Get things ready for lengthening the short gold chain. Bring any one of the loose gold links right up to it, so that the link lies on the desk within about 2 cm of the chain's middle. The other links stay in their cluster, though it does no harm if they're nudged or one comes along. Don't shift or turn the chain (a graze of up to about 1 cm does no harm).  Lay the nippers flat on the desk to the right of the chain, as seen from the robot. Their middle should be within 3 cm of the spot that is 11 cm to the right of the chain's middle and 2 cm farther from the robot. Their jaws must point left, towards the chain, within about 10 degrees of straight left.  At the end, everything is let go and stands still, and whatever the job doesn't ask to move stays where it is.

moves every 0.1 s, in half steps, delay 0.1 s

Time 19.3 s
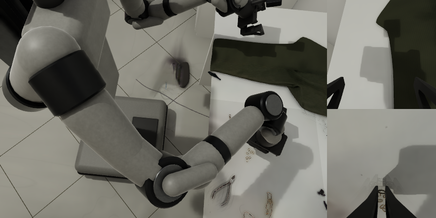C569 R572682290502600501586499449009e499607259 L586660394578563506489523403090e476656401

R493502495
R494502497
R494502497
R496502496
hold
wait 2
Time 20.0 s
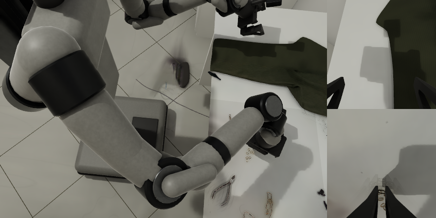C569 R571683289501600501586500448009e498607259 L586660394578563506489523403090e476656401

hold
R493500515
R489498527
R477500556
R469502577
R467504594
R467508590
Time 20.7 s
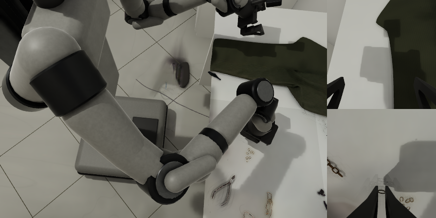C569 R565682300500600501585501447009e499609261 L586660394578563506489523403090e476656401

R476508567
R485510550
R496510522
R501510508
R504508502
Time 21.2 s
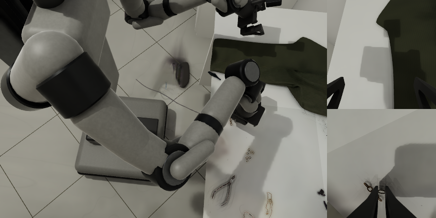C569 R559684312499600502585502448009e501613266 L586660394578563506489523403090e476656401

R504506502e504492504
R504504504e504492504
R508498501
R508498501
R506500501
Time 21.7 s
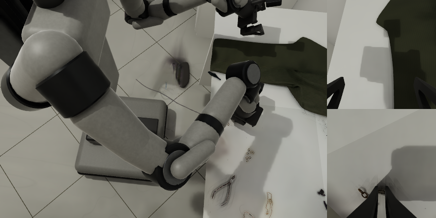C569 R559685312499600501585502448009e501613266 L586660394578563506489523403090e476656401

R506500503
R504500502
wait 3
R498498500
R496498500
R494500497
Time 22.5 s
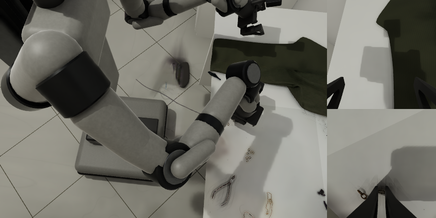C569 R559685313500600502586501448009e501613266 L586660394578563506489523403090e476656401

R492502499
R493502495
R495504492
R497504492
R497502492
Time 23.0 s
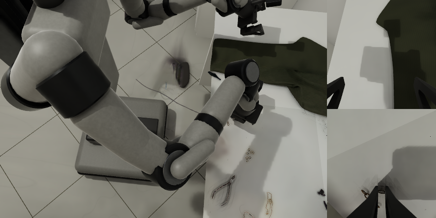C569 R559685314500600502586501449009e501613266 L586660394578563506489523403090e476656401

R497502494
R499502492
R500502496
R500502496
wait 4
R500500500500500500514
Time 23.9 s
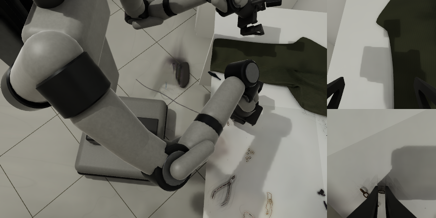C569 R559685313500600501586501448009e501613266 L586660394578563506489523403090e476656401

R500500500500500500505
hold
hold
hold
hold
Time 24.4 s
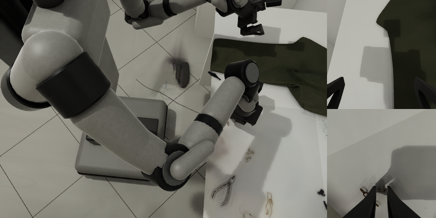C569 R559685313500600501586501448014e501613265 L586660394578563506489523403090e476656401

hold
R500492500
R500482500
R497478488
R498474476500502500500
R490478443500506502500
R486478421500506502500
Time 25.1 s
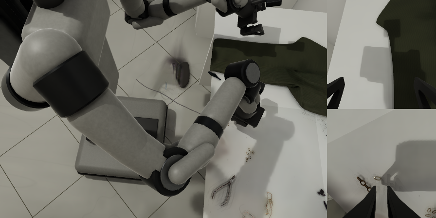C569 R558681309501600500585499448014e499610262 L586660394578563506489523403090e476656401

R485482391500508502509
R484484379500508502509e449450429
R480492371500510502515e445448431
R487492369498510498511
R485500387500508498512
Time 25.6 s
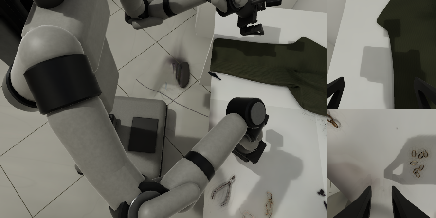C569 R554678281499600500581501442028e489601247 L586660394578563506489523403090e476656401

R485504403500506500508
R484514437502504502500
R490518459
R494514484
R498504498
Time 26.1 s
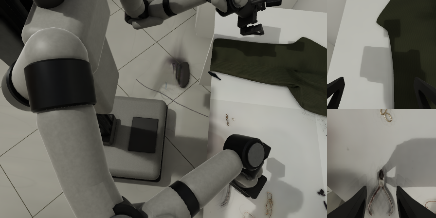C569 R552680263501600499579499439038e480597239 L586660394578563506489523403090e476656401

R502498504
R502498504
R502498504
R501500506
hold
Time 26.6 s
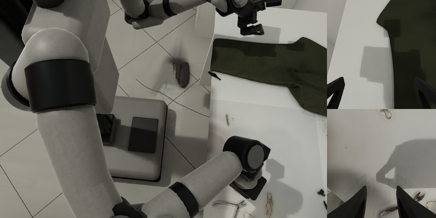C569 R552680262501600499579499439038e480597239 L586660394578563506489523403090e476656401

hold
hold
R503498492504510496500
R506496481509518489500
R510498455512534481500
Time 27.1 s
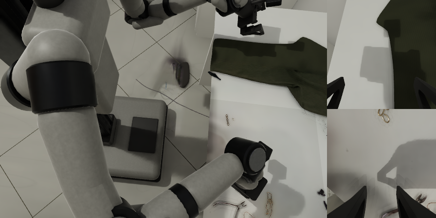C569 R553679262503600503576500436038e478599238 L586660394578563506489523403090e476656401

R508504439518546476500
R505512429520550474500
R500520434520548476500
R495524452514536483500
R495522466509526489500
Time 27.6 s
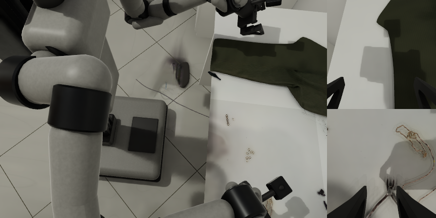C569 R558678248530594515546499411038e467606232 L586660394578563506489523403090e476656401

R495514486504512496500
R497506492
R500500496
hold
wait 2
R502506496498500500485
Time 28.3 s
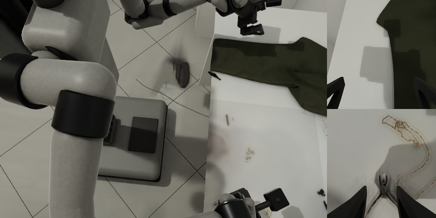C569 R557680246534593515538501408038e463609231 L586660394578563506489523403090e476656401

R502512496498498502485
R502516500498496502491
R504516504
R503514508502496502500
R503514506
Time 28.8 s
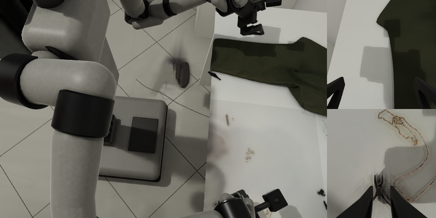C569 R557683244533593513540499408022e464610231 L586660394578563506489523403090e476656401

R503510506
R503508506
R501506506
R499506506
R499504506
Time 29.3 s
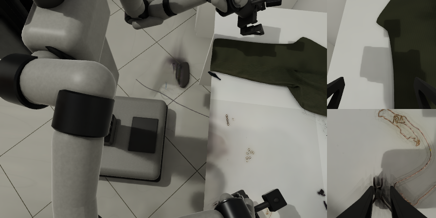C569 R557684244533594513540499408022e465610232 L586660394578563506489523403090e476656401

R501504506
R500504504502500502479
R500504502500500502479
R500500498498500500491
R500500498500500500493
R500500498500500500493
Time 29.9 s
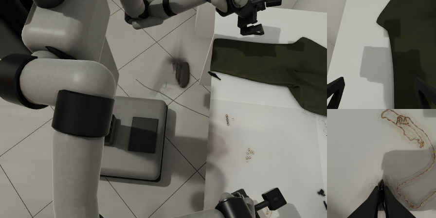C569 R558685245532594515541500409008e465611232 L586660394578563506489523403090e476656401

R500500500500500500493
R500496500
R500490498
R500484500
R500478498
R502482498
R502490496
hold
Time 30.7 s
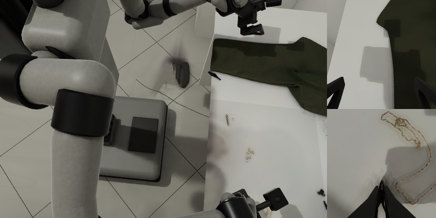C569 R557683245532594514541500409008e465609232 L586660394578563506489523403090e476656401

hold
hold
R501498510500494500493
R502498518500490500493
R502496542500476500493
R504498560500464498493
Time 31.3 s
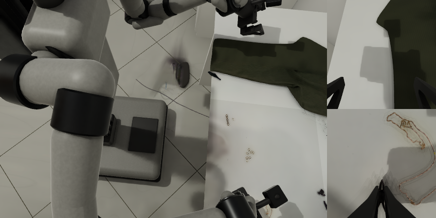C569 R557682247531594516545500411008e465609232 L586660394578563506489523403090e476656401

R506496580502452498493
R506494588500446498493
R510492602502440498493
R510490608502436498493
R510492602502438498493
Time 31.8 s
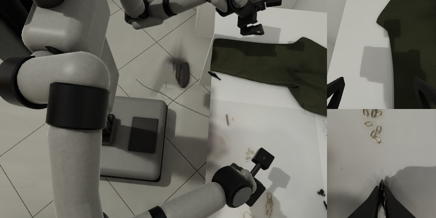C569 R557683268520594528580500440008e469607233 L586660394578563506489523403090e476656401

R509492598502442498493
R508498582500450500493
R507500572502458500493
R507502552502472498493
R503506534500480500493
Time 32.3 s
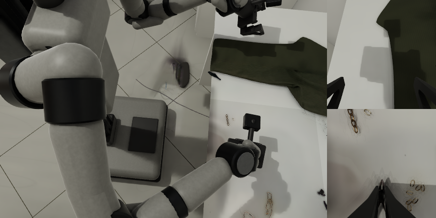C569 R558683289507593535598500481008e476608238 L586660394578563506489523403090e476656401

R500508516500490500493
R501508506
R500508502
R502506502
R502506502
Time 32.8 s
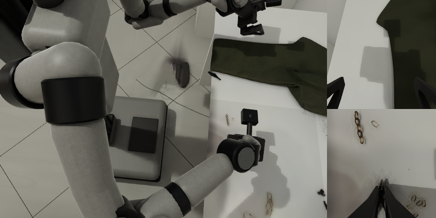C569 R558684292505593535599500487008e478609239 L586660394578563506489523403090e476656401

R502504502
R502502504
R502502504
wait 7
R500500500500500500514
R500500500500500500510
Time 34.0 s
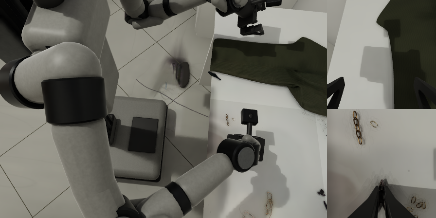C569 R558684292505593535599500487008e478609239 L586660394578563506489523403090e476656401

R500500500500500500508
hold
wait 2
R500492500
R500482500
R499478510494498503500
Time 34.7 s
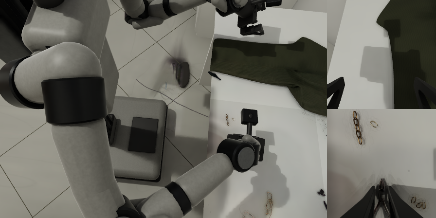C569 R558684292505593535599500488017e479609240 L586660394578563506489523403090e476656401

R498474520486494501500
R497478549476488502514
R497482573470484503514
R500488584470482501522
R506492580468482499515
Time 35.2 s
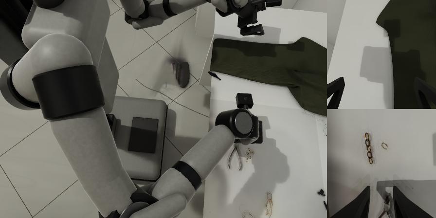C569 R556681301501599517600499496032e486607245 L586660394578563506489523403090e476656401

R503502556474488501508
R502506546484490502500
R502504518492496501500
hold
R500498496
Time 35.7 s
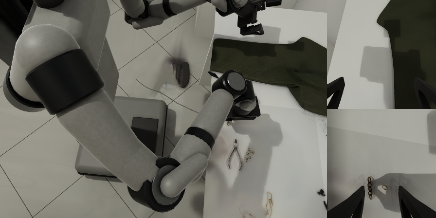C569 R557683314501600501600499506043e496606257 L586660394578563506489523403090e476656401

R500498496
R497498494
R498500496
R500500498
hold
R500504498
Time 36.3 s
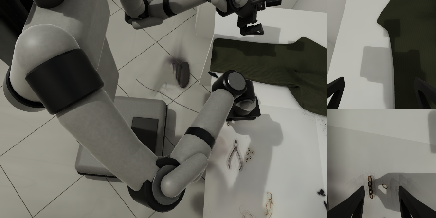C569 R557683313501600501600499505043e496606257 L586660394578563506489523403090e476656401

R500508496
R500510496
R502510496
R500512496
R500512498
R500510500
R502510500
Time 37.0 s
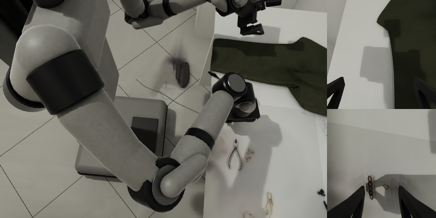C569 R557684312500600500600500504043e496606257 L586660394578563506489523403090e476656401

R502510502
R502510504
R502510504
R502510504
R500500500500500500500
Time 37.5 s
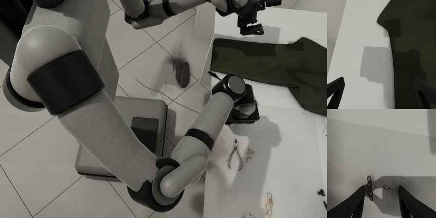C569 R557685311499600500600501504043e496607257 L586660394578563506489523403090e476656401

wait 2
R498504502
R500502502
R500500502
R506500499
R510500499
R512500501
R512500503
R512500503
R512500501
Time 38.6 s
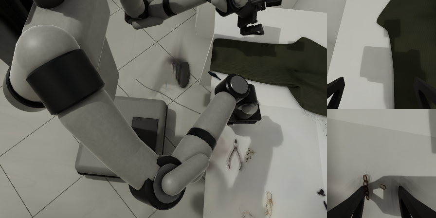C569 R558685311499600500600501504043e497607258 L586660394578563506489523403090e476656401

R510500501
R506500501
R504500502
R504500502
R506500501
R504502502
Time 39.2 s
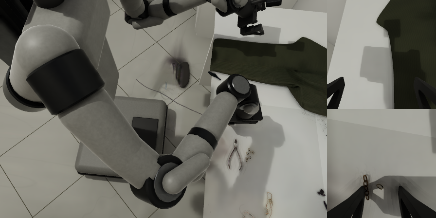C569 R559685311498600500600502504043e497607258 L586660394578563506489523403090e476656401

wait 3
R500498502
R500494502
R498484502
R496474500
R494458501
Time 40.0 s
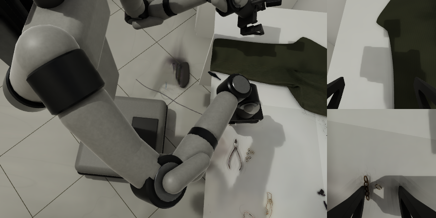C569 R559684312500600500600500504043e497606258 L586660394578563506489523403090e476656401

R495446494
R487442493
R483442496
R485456495
R487472493
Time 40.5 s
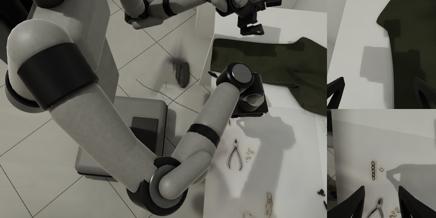C569 R558672312501600500600499505043e497599256 L586660394578563506489523403090e476656401

R489488495
R491494495
R494498497
R494498497
R494498497
R494498497
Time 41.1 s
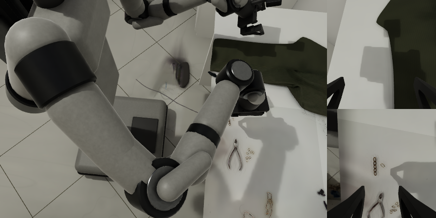C569 R557670312501600500600499505043e496598255 L586660394578563506489523403090e476656401

R496498496
hold
hold
hold
hold
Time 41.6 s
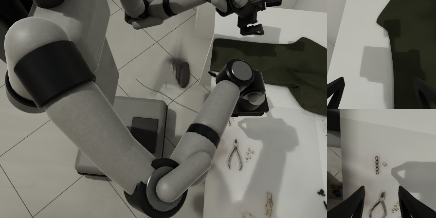C569 R557669312500600500600500504043e496597255 L586660394578563506489523403090e476656401

hold
hold
hold
hold
hold
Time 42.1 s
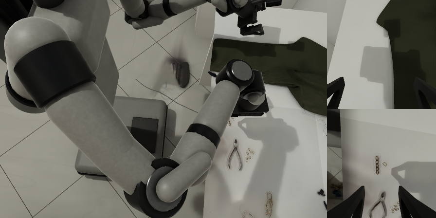C569 R557669312500600500600500504043e496597255 L586660394578563506489523403090e476656401

hold
hold
hold
hold
hold
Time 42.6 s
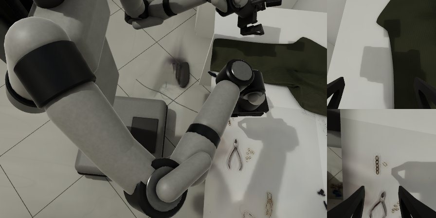C569 R557669312500600500600500504043e496597255 L586660394578563506489523403090e476656401

done
